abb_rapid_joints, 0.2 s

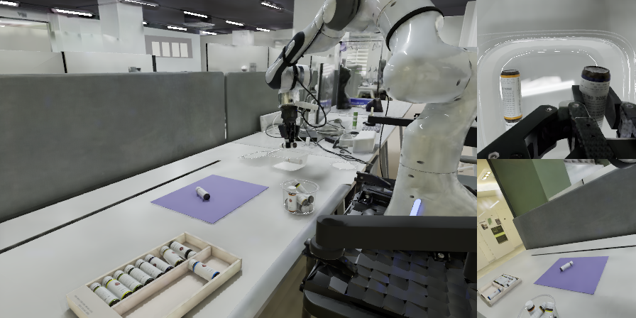R joints -43 46 2 -84 2 115 -34, 492 -426 105, -17 20 -97, 19 97 16, 24. Camera 20 758 417, 50 -82 -28, -85 -52 0
MoveAbsJ [-42.8,46.0,1.6,-83.9,2.0,115.2,-33.9], vmax, fine, tool0;
g_MoveTo 23.7;

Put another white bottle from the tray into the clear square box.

MoveAbsJ [-45.7,51.8,4.3,-78.8,6.2,112.9,-37.4], vmax, fine, tool0;
g_MoveTo 0.3;
